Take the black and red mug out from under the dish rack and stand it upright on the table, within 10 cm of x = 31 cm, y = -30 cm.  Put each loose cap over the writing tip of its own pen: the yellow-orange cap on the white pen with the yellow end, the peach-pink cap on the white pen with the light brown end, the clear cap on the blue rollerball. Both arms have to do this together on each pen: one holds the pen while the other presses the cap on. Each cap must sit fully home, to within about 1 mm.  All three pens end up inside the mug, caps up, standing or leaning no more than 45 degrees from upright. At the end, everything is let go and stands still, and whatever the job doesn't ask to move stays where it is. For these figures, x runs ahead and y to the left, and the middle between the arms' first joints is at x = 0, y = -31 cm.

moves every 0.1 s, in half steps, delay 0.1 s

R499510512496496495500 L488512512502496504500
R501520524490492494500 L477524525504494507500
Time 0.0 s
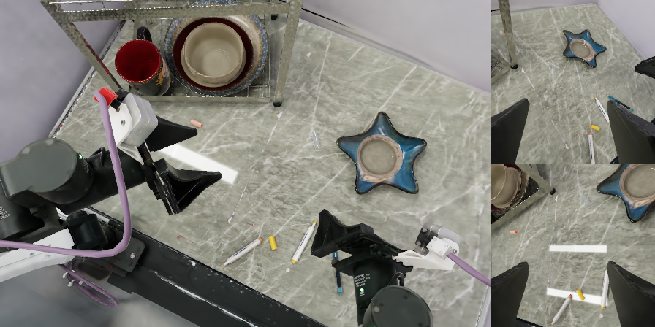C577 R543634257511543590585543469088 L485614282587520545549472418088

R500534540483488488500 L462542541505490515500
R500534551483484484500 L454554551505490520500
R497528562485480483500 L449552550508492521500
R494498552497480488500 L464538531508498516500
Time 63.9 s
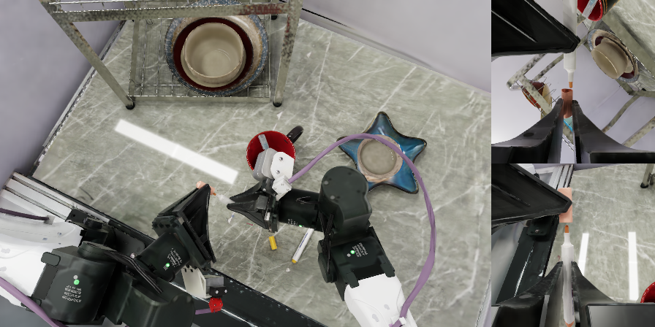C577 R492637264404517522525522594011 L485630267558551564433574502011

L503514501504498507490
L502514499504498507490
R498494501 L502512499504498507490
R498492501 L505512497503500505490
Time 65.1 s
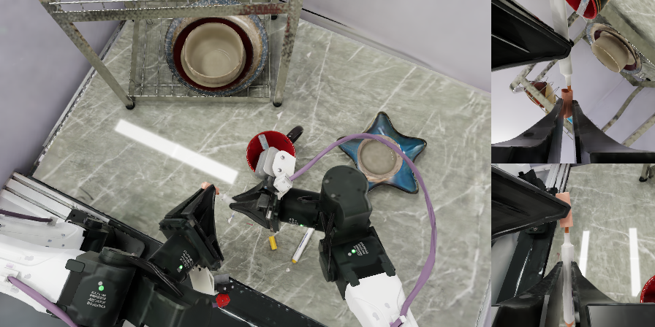C577 R493639265404518523527524593011 L486633267552552568427568505011

R489470496512496505490 L521530474485510501490
R488470497512496505490 L520530472485510501490
R488470497512494505490 L520528472485510501490
R488468499512494505490 L520528472484510499490
R488468499512494505490 L520528472484510499490
R488468499512494505490 L520526472484510499490
R488468499512494505490 L519526475484510499490
R488468499513494505490 L519526475484510499490
R488470499512496505490 L521526474484510499490
R490470498512496505490 L519526475484510499490
R490470498512496505490 L518526473484510499490
R494480496505496502490 L514520480488508499490
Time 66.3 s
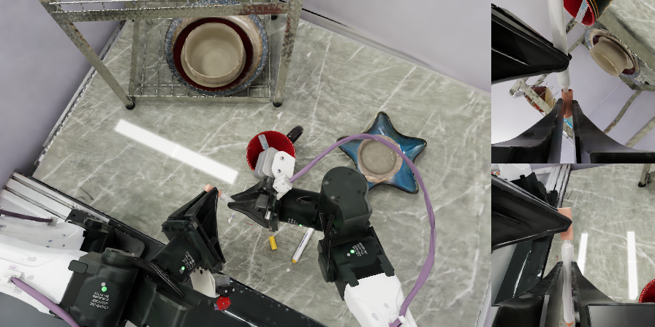C577 R492637265404517523526522594011 L487634266553553566426568504011

R496484495 L512520483489508501490
R496484495 L512520483489508501490
R496484497 L511520481489508501490
R496484497 L511520481489508501490
R496486497 L511520481489508501490
R496486497 L511520481490508503490
R496486497 L511520481490508503490
R496486497 L511520481490508503490
R498486496 L510520484490508503490
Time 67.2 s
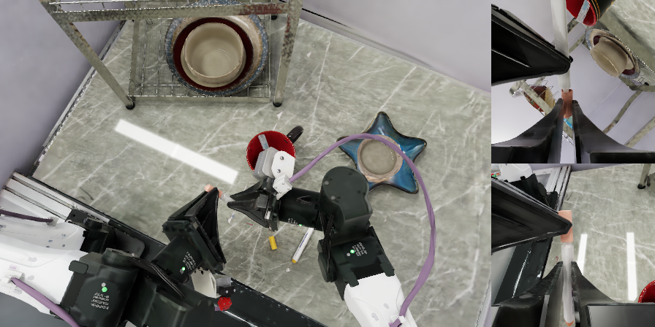C577 R492637265404516523526522594011 L488634266553553566427568504011

R498488496 L510520484490508503490
R496488497 L510520484490508503490
R498488496 L509520482490508503490
R500494496 L506520486491506504490
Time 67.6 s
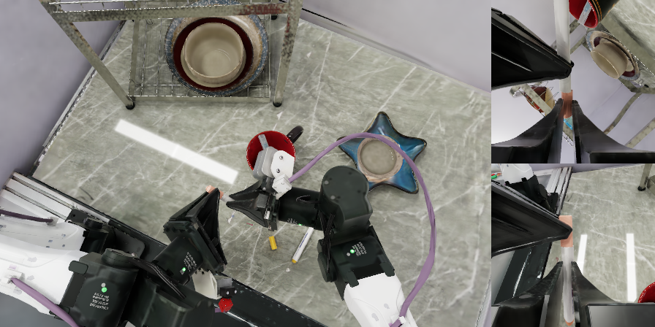C577 R491636265404516522526521594011 L488634266554553566428569503010

R500494496 L506522486491506504490
R500494496 L506522486491506504490
R500494496 L506522486491506504490
R500494496 L506522486491506504490
R500494496 L506522486491506504490
R499494498 L506522486491506504490
R499494498 L506522486491506504490
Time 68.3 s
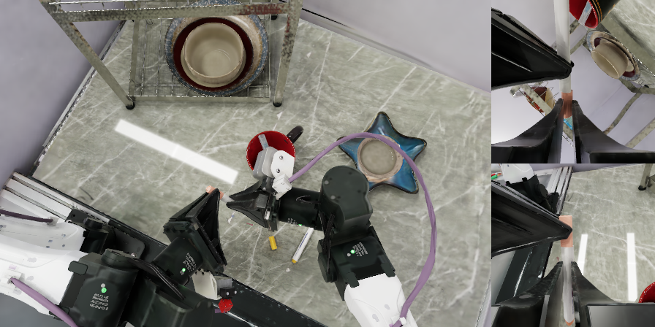C577 R492636265404516522525521594011 L488634266554553566428569504010

R499494498 L505522487491506504490
R499494498 L505522488491506504490
R499494498 L505522488492506506490
R501496497 L504518489493506504490
R502498499 L503516492493504504490
R502500499500500500490 L501510493494504501490
R504502498 L500506496496502500490
R504504498 L497500499
R504504498
R504506498 L496498502497500499490
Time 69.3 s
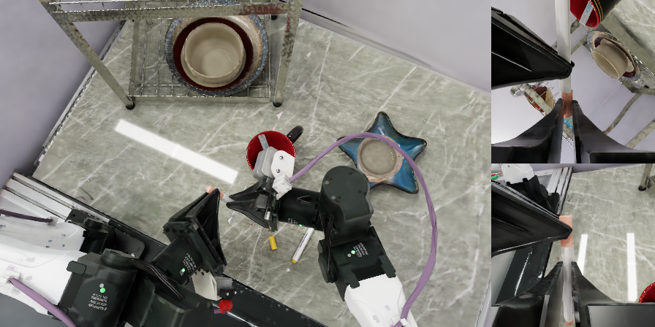C577 R492635265404516522525521594011 L488633265554552565429570503010

R504508498 L494496505497498499490
R504510498 L494498505
R504510498 L494498505
R504512498 L494500505
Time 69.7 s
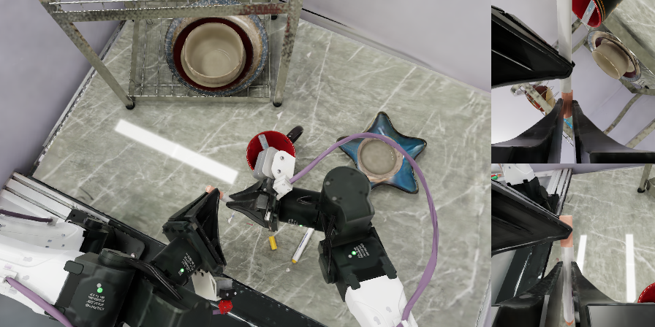C577 R492635265404516523525520595011 L488633265555552565429571503010

R504514498 L494502505
R504514498 L494502505
R504514498 L494502505
R504514498 L495502503
R504514498 L494502501
R504514498 L496502500
R504514498 L496504502
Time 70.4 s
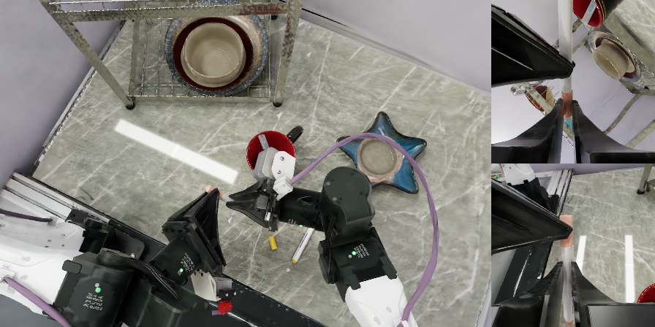C577 R491634265404515522525520595011 L488632265555552565430571503010

R504514498 L495504503
R504514498 L496504502
R504514498 L496504502
R503512501 L495502504
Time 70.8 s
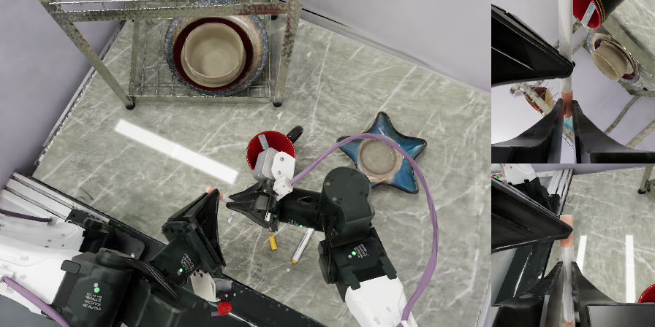C577 R491635264404515522525520595011 L488632265556553564430571502011

R503510501 L495500504
R503508501 L495498504
R503508501 L495498504
R504508503 L495500504
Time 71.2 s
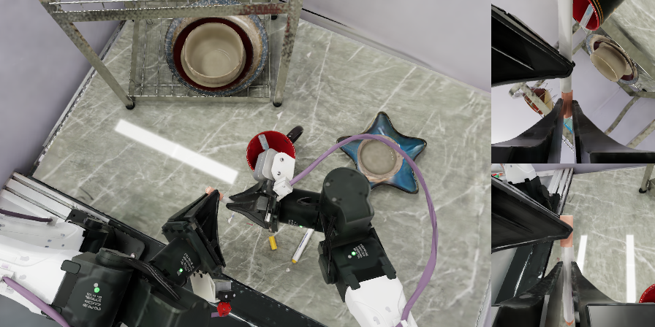C577 R491635264404515522525520595011 L488633265556554563429571502011

R504506503 L495498504
R504506503 L495500504
R501506502 L495500504
R501506502 L497498504
R501506502 L497500504
R501506502 L497500504
R501506502 L497500504
R501506502 L497500504
R501506502 L497500504
R501506502 L494496505504500498490
R501506502 L492494506
R501506502 L490492507503498496490
R503504501 L488488508502498495490
R503504501 L488488508
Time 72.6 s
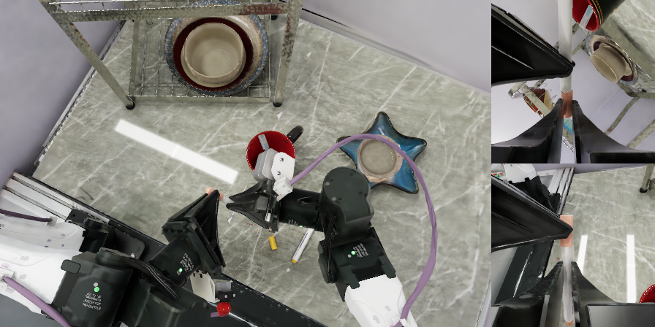C577 R492635264404515521524520595011 L488633265556554563430571502011

R503504501 L488490508
R503504501 L488490508
R503504501 L488490508
R501504502 L488490508
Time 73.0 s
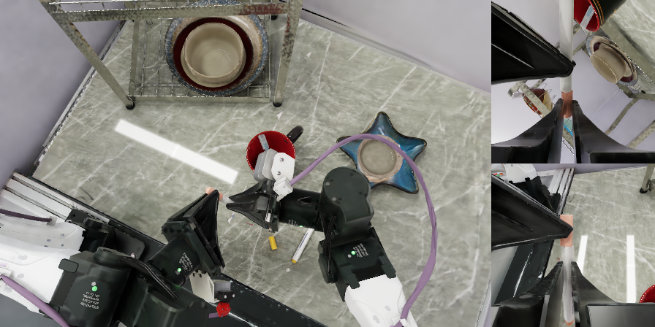C577 R491635264403515521524520595011 L488633265557554563431572501011

R501504502 L488490508
R501504502 L488490508
R503504501 L490492507
R501504502 L493492508
R500504500 L495492507
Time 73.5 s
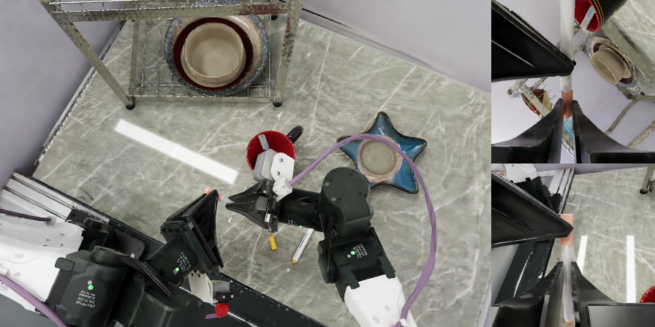C577 R491635264403515521524520595011 L488633265558553562431573501011

R500504500 L495492507
R503506501 L495492507
R503506501 L495492507
R502506499 L495492507
R500504500 L495494507
R500504500 L496494506
R502504499 L496494506
R502504499 L496494506
R502504499 L496494506
L505500497
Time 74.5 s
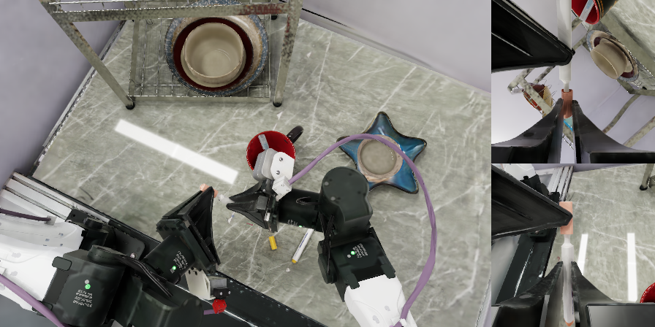C577 R492636264404517522525522594011 L485631267555551566431572502011

R497492504 L522514481491508500490
R498488505508500503490 L527520473487512500490
R499488507508502503490 L526520476487512500490
R499490507508502503490 L523518478487510500490
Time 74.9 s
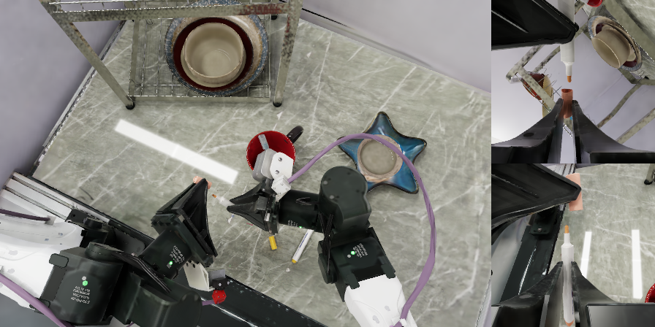C577 R492637263404517521525524594011 L484630269553549570431572503011

R498490505507500501490 L519514480488510499490
R499494503 L514510484491508500490
R499496503 L509506487493506499490
R500496504 L505502491496504500490
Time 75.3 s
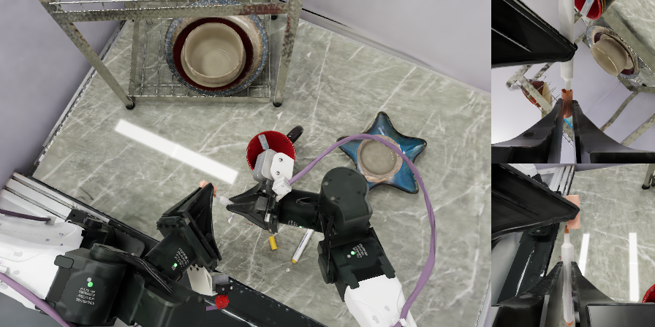C577 R491636264404516521524522595011 L486631267555551566431572501011

R500496504 L502502495
R501496506 L500500496
R501496506
R501496506
R502496508
R502496508
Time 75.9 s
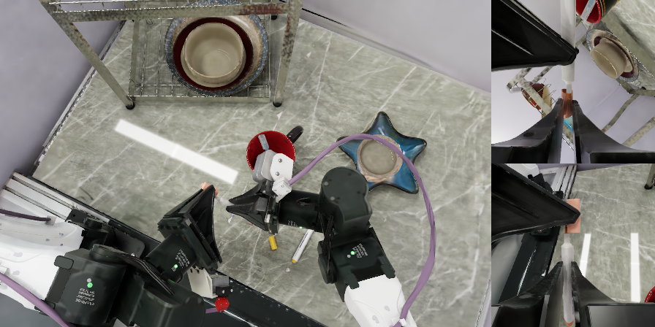C577 R491636263403516520523523595011 L486632267556552565431573501011

R501496506
R501496506
R501496506 L496496502
R501496506 L495494503499500498490
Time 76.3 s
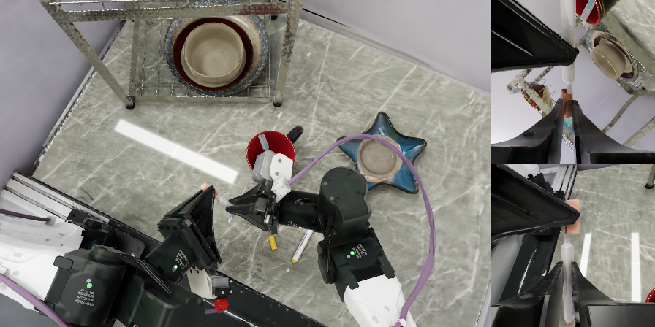C577 R491636263403516520523523595011 L486632266556552564431572501011

R501494506 L489490505499500494490
R501496506 L486486507498500492490
R501496506 L484486508497500490490
R500496504 L486490507499498494490
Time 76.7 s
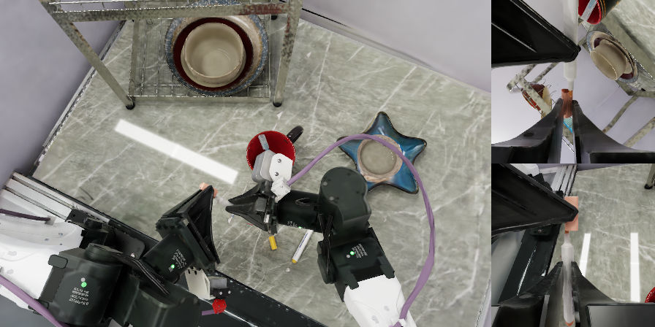C577 R491636263403516520523522595011 L486631266557552563432574501011

L490498507
R500498496 L493502508
R499500494 L493502508
R499498494 L493502508
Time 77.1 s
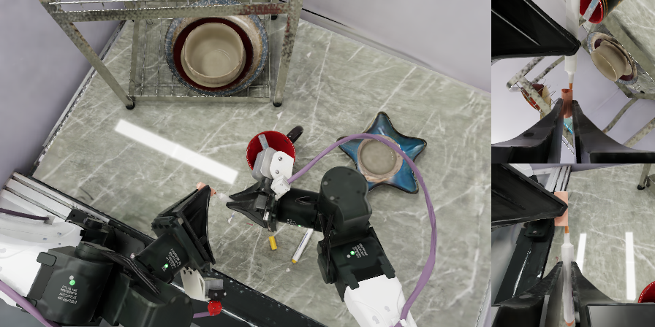C577 R491636265404517523526521594011 L485630266559552562433575500011

R499500494 L495500509
R499500494 L495500509
R499498494 L495500507
R499500494 L495500507
R499500494 L495500507
R498500496 L495500507
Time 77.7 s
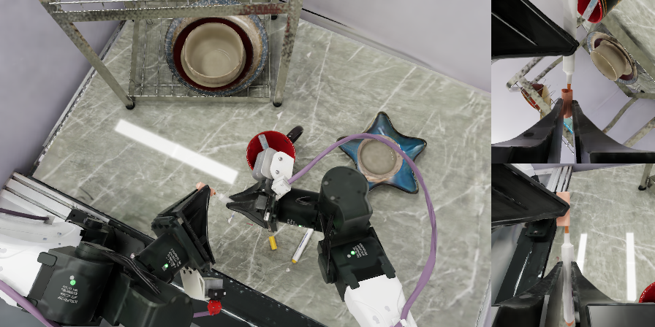C577 R491636264404516522525521595011 L485630266558552562433574501011

L496496506
L498494505
L500494504
L501494502
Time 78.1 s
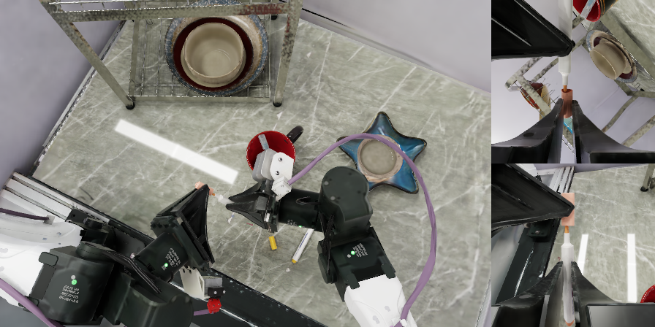C577 R491636264404516521524521595011 L484630267558552563433574501011

hold
hold
hold
L502500499
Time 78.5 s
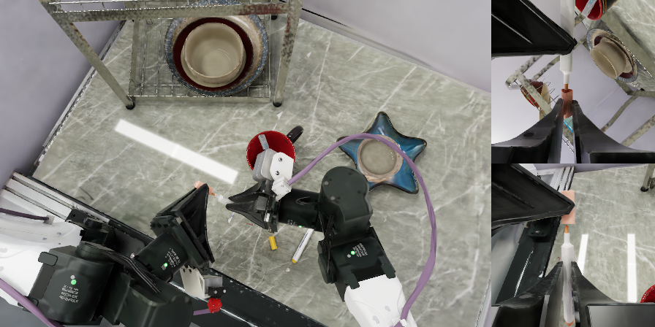C577 R491636264404516521524521595011 L484630267558551564433575501011

hold
L504504498
L504506498501502502490
L505508497502502504490
L505512497501502506490
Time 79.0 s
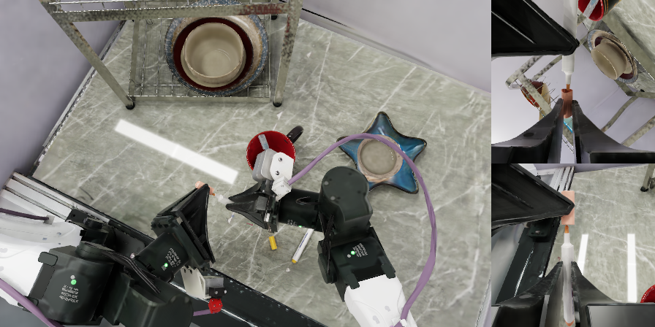C577 R491636264404516521524521595011 L485630267558551563434575500011

L507514496502502508490
L513516494503502510490
L518518491503502512490
L521516488503504512490
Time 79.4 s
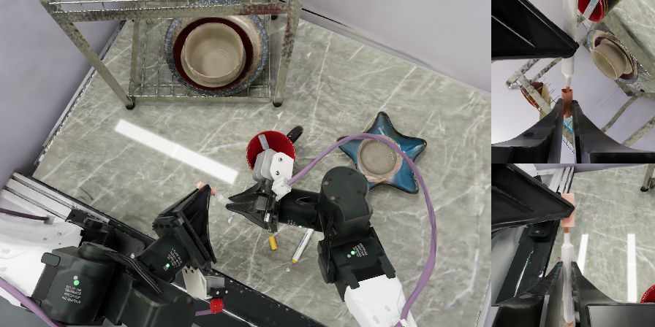C577 R491636264404516521524521595011 L485631267558551564433574501011

R499498498 L521512488502504508490
R498494496 L520510486498504505490
R498492496504498503490 L517508485497506504490
R496486497506498504490 L520510481495508504490
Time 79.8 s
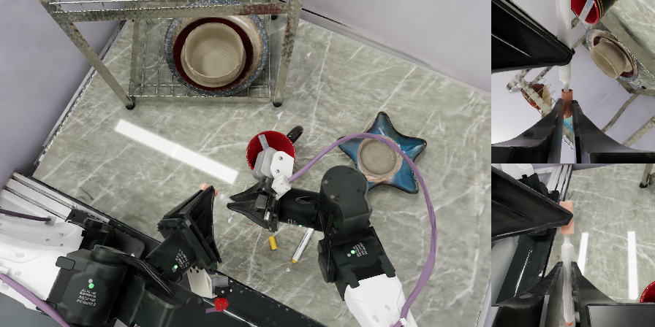C577 R492637265404517522526522594011 L486633266555552565431572502011

R494482496506496504490 L519514480493508504490
R493484495506496504490 L519514480491508504490
R496482495506496504490 L519514480492510506490
R496480495508496503490 L516516479490510507490
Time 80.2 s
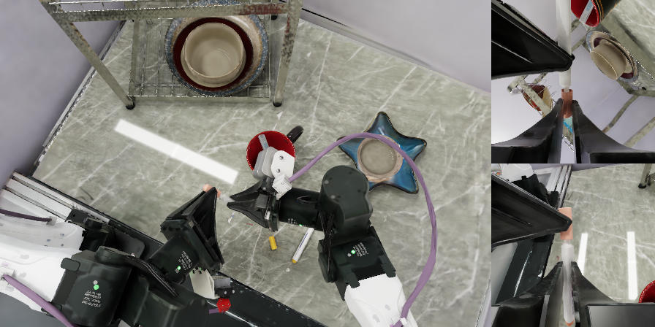C577 R492636265404517523526522594011 L487633266555552565431572502011

R496480495508496503490 L516514479491510504490
R496480495508496503490 L516514479491510504490
R496480495508496503490 L516514479492510506490
R496480495508496503490 L516514479492510506490
R496480495508496503490 L514514480492510506490
R496480495506496504490 L514514480491510504490
R496480495508496503490 L514510482491508504490
R495480498508498503490 L512510483492508502490
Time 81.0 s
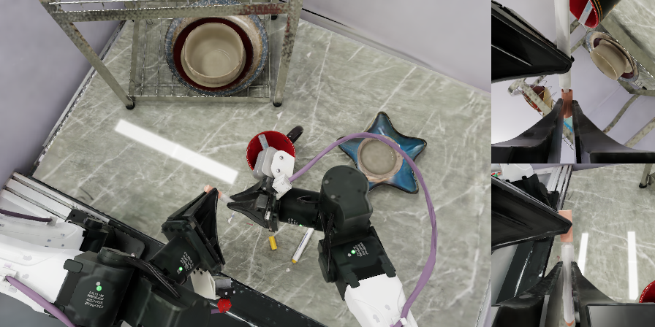C577 R492636265404517522526522594011 L488634266555552565430571502011

R495482498508498503490 L513510485492508502490
R496484500508500503490 L506506490496506500490
R496484500508500503490 L506508490494506501490
R496484502508500503490 L506506490496504500490
R496486502508500503490 L507506492496504500490
R496486502508500503490 L507508492496504500490
R496488502507500501490 L507508492496504500490
R496488502507500501490 L507508492496504500490
R496488502508500503490 L507508492496504500490
R496488502507500501490 L507508492496504500490
R496488502507500501490 L507508492496504500490
R496488502507500501490 L507508492496504500490
R496488502507500501490 L505510493496504500490
R496488502507500501490 L505510493496504500490
R496488502507500501490 L505510493496504500490
R498492501505500502490 L504506494
R498494501503500501490 L503504496498502501490
R498498501500500500536 L501502497
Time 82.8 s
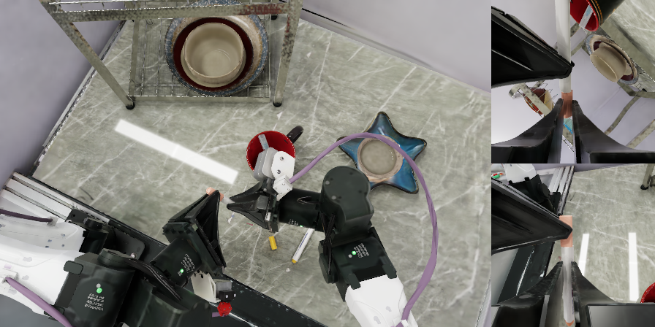C577 R492636264404516522525522594011 L488633265556554564429571502010

R500500500500500500536 L500500500500500500490
R503502501500500500531
R509520496488500499500 L490492516507494501490
R527512491488500497500 L491494518507492501490
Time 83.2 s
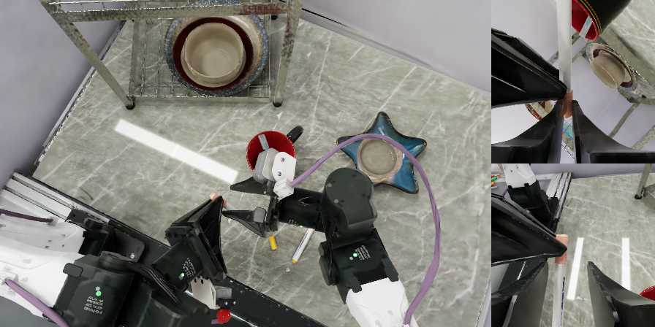C577 R491632265404514523525517595045 L490634262558556560429571502011

R546502489488500497500 L491494518507492501490
R566510481483508493500 L488494517507492501490
R581528474478514486500 L487494520510492502490
R583582464464528477500 L484486526513490498490
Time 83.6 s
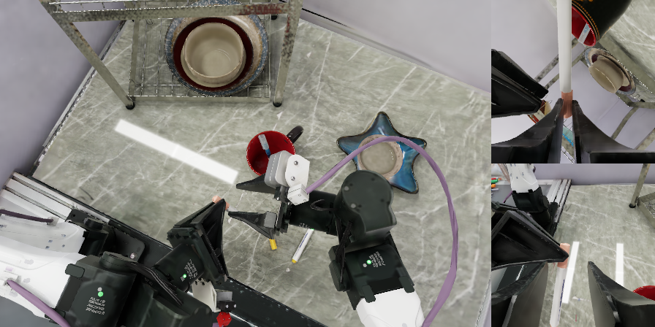C577 R495625264403511524525510596046 L491636261558558557429570502011

R582630458450536471500 L484484526513490498490
R561642466446532475500 L485486523513490498490
R547642477445526478500 L486486520511492499490
R538632491448520481500 L487488520509492500490
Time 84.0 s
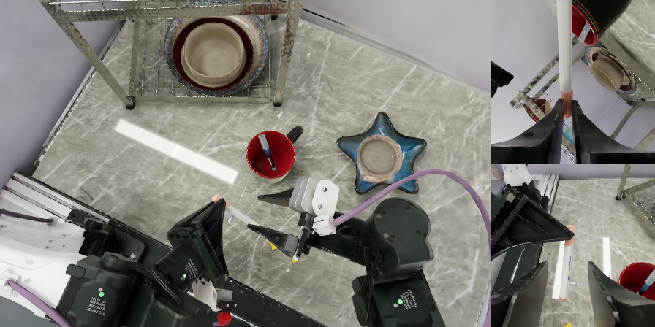C577 R503624259407515533534507594046 L490635262558557558429570502011

R552642479447530477500 L498492532507494510490
R549636478447528479500 L502496526503498512490
R566650466445538474500 L516496532500500518490
R556634473449530478500 L520496513498504514490
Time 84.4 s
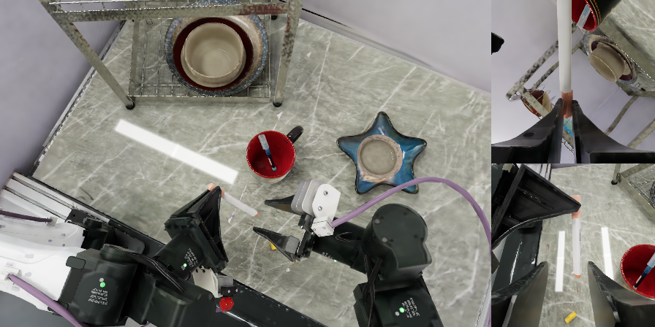C577 R505628258410521538541510591046 L489634267553556564427569501011

R552632475450528480500 L524498504495506512490
R559640467448532476500 L537502516491508522490
R554636469449528478500 L533506513490508520490
R565646459447534474500 L545502534487508529490
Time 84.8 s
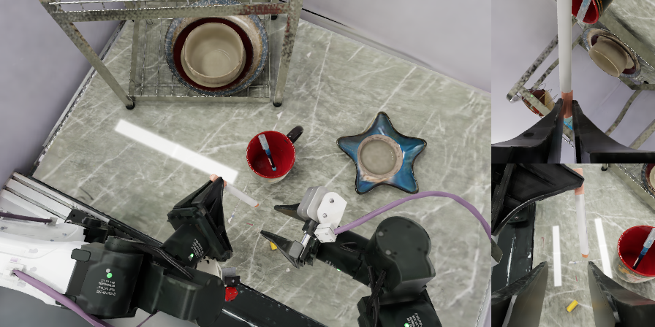C577 R509632256415526546550511586046 L490632272548558566423564500011

R555634467450528480500 L536508514488512521490
R556638464449528478500 L536508514486512522490
R563644456446534475500 L541508525485512529490
R558638458449530478500 L537508516487512524490
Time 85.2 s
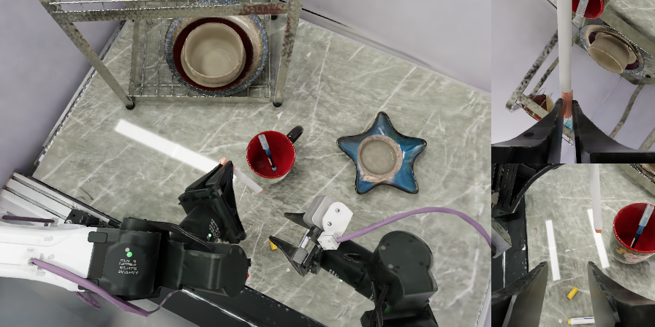C577 R513636254421532552558511581046 L494632278542564565417556498011

R568648451446536475500 L547508533486510531490
R558636458447530479500 L533514513487512524490
R550630462449526483500 L528512502487512520490
R548626461449524483500 L521514503488510517490
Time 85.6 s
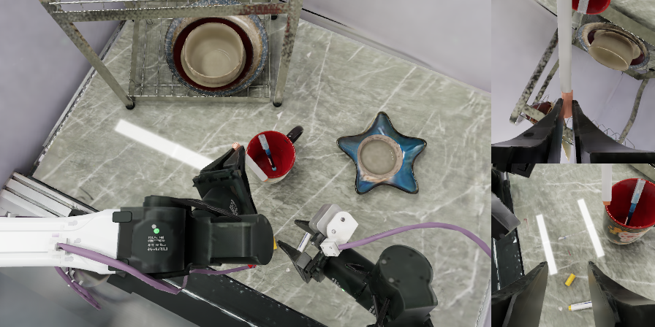C577 R517641252428537559566510575046 L498631284534569564411546497011

R560640450446532480500 L534510519486510527490
R556636450446530482500 L536506520486508522490
R550628451449524483500 L529512510488508517490
R557634448446530482500 L528518515485508525490
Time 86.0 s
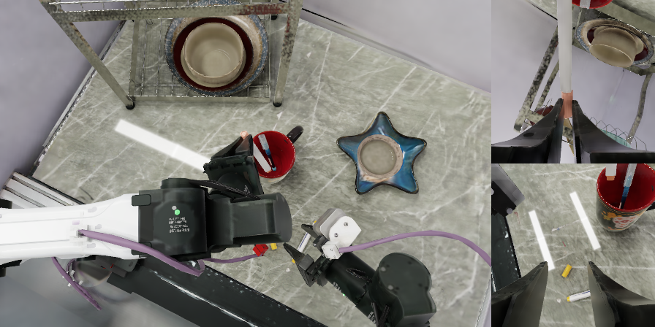C577 R520644251434542563571509569046 L502630288528573563408539496011

R551630450447526483500 L522514509486508520490
R556634446446528482500 L530510516486508520490
R564642440445536478500 L532518529485508529490
R559638442446532480500 L527516518485508525490
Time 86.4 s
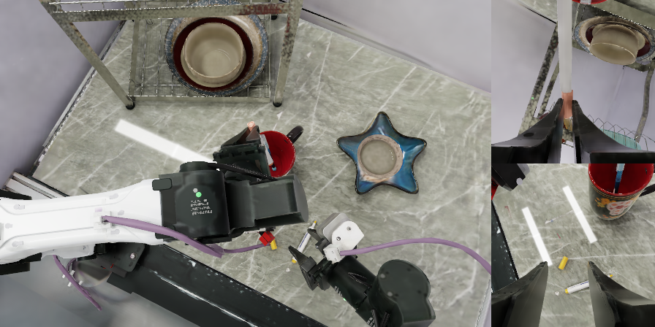C577 R524647249440546566576507564046 L504630292522576561405531495011

R551630444447528483500 L525516510486508518490
R557636439446532480500 L523522515486508527490
R550630442447528483500 L520516508486508522490
R547626441448524485500 L523514506487506515490
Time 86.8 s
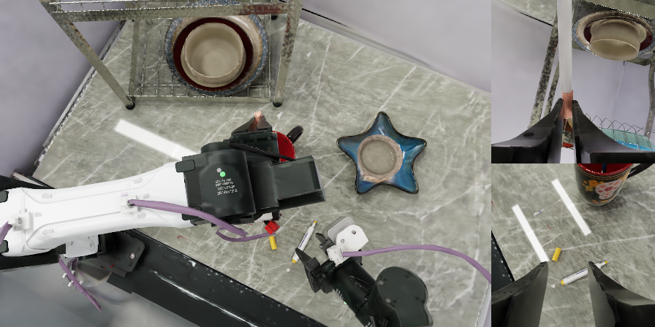C577 R528651248449550570583506556046 L507629297515579560403522495011

R542620444448522485500 L512524501486506518490
R549636441446528482500 L512528501486506518490
R546634440447526483500 L516524501486506513490
R539628439450522484500 L513530498487506511490
